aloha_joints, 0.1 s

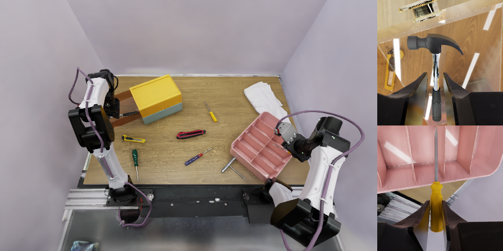R joints -35 54 53 -70 -11 -80, 153 -408 157, 38 -2 -93, 68 -68 29, 17. L joints 12 118 104 -75 -19 -89, 387 414 102, -6 33 -94, 98 19 0, 22. Camera -111 44 854, 50 -1 -87, -1 -100 0
[0.213, 2.066, 1.814, -1.301, -0.336, -1.549, 0.25, -0.609, 0.943, 0.924, -1.218, -0.200, -1.396, 0.20]

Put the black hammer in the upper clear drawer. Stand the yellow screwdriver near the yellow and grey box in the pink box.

[0.212, 2.053, 1.786, -1.295, -0.338, -1.559, 0.25, -0.558, 0.935, 0.788, -1.046, -0.170, -1.333, 0.00]
